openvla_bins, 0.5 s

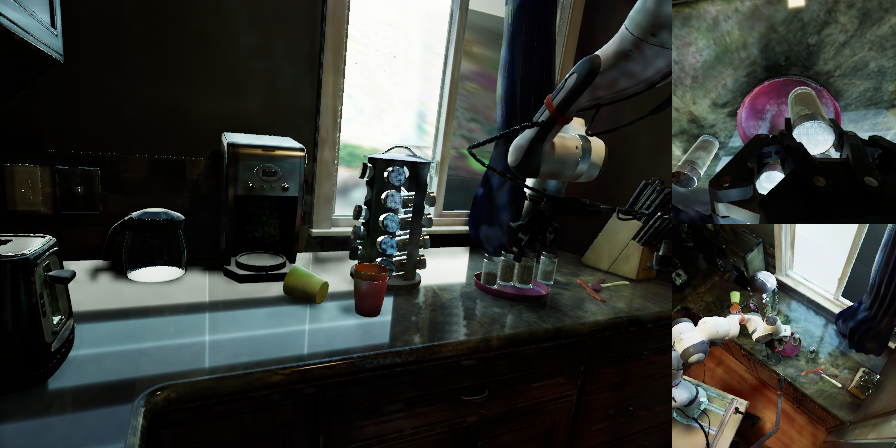R 481 86 963, -8 94 34, -97 0 -24, 43. Camera 349, 7 -98 -19

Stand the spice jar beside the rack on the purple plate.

127 139 130 128 128 128 10
